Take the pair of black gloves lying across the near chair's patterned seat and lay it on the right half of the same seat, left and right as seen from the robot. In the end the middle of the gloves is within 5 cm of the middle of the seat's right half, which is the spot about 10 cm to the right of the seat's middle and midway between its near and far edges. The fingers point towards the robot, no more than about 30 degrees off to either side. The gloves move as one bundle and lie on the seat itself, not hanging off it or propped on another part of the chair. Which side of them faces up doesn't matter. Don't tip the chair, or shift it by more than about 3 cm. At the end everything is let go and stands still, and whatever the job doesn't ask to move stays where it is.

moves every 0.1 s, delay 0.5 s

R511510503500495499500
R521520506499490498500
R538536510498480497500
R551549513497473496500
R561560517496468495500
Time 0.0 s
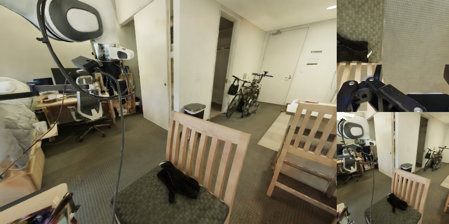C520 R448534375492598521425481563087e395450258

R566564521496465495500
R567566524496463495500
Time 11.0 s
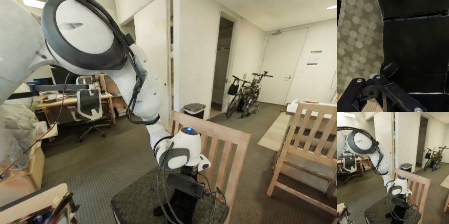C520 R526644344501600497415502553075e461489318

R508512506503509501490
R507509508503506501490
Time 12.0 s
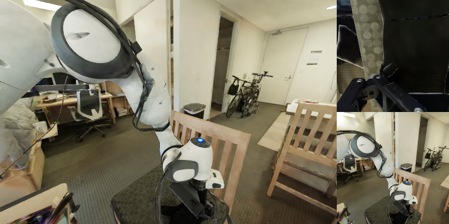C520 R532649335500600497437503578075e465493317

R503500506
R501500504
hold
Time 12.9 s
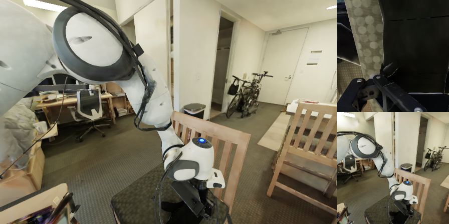C520 R533649337501600500439500579075e466494317

hold
hold
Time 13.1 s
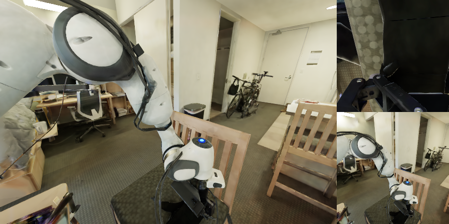C520 R533649337501600500439500579075e466494317

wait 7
R499499499500500501514
R499499499500500501513
R499499499500500501513
R500499499500500500508
hold
hold
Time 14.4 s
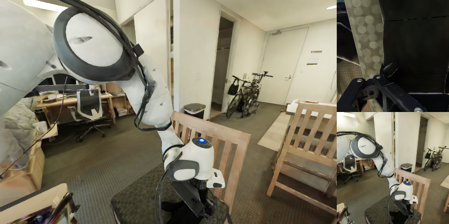C520 R533649337501600500439500579075e466494317

hold
hold
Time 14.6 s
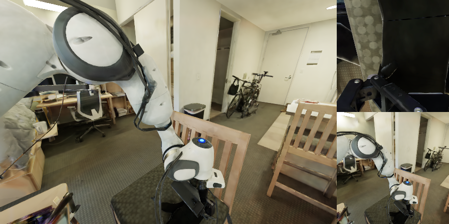C520 R533649337500600500439500579087e466494317

hold
hold
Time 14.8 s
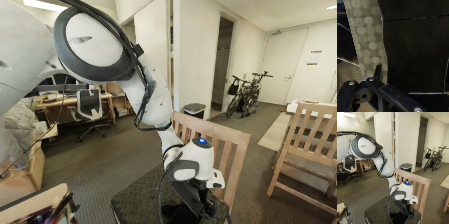C520 R533649337500600500439500579087e466494317

hold
hold
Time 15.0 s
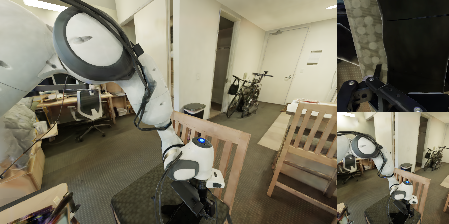C520 R533649337500600500439500579087e466494317

hold
R501491499
R500483500
R500467500
R498454499
R493438497
R488426496
R481419492
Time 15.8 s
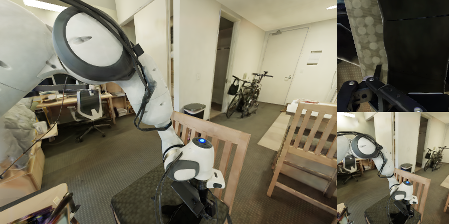C520 R533648337500600500439500579087e466493316

R475415487
R469421482
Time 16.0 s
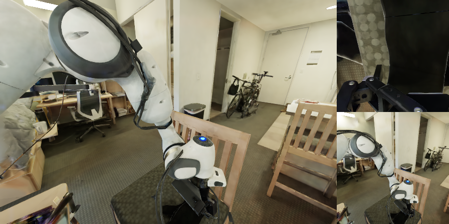C520 R535644337501600501439500580087e464490316

R465428478
R464442478
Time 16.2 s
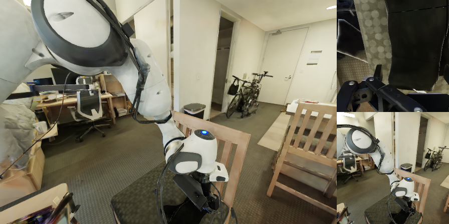C520 R536636337502600501439500579087e461484314

R465453479
R472470485
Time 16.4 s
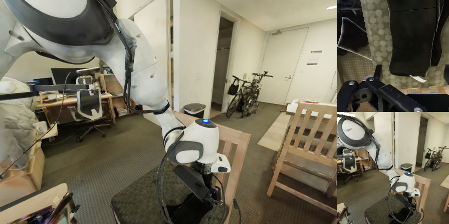C520 R535624337502600501438500578087e456477311

R480483491
R486492495
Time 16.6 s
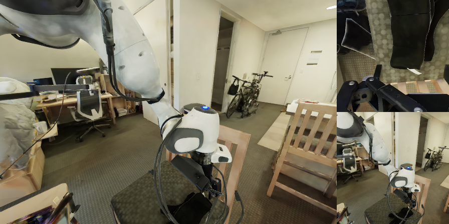C520 R532613334502600501438500578087e450469307

R491497497
R494498498
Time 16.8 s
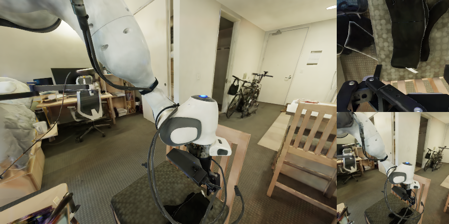C520 R529606331501600501438500578087e445463302

R496497499
R497497500
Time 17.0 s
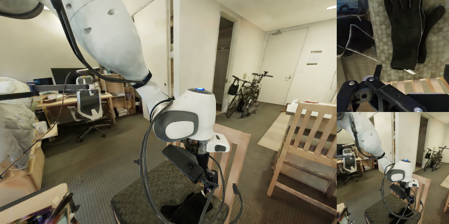C520 R526602330501600502438499578087e442460299

R497497500
R498497500
